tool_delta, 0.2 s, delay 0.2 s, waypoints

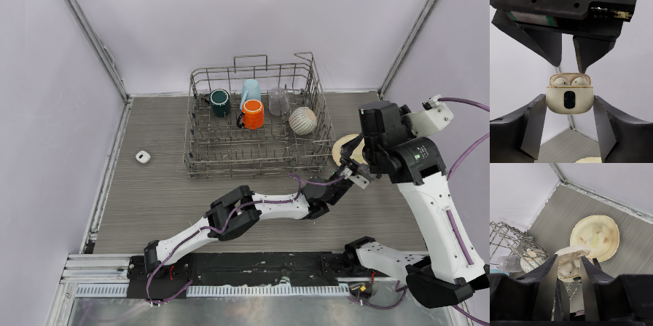R 341 572 432, 60 38 70, 57 41 -71, 28. L 324 623 432, 58 -64 51, 77 24 -58, 54. Camera 941, -2 86 51, 100 3 0

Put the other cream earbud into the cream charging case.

R508503498498500498501 L501497501501500500489
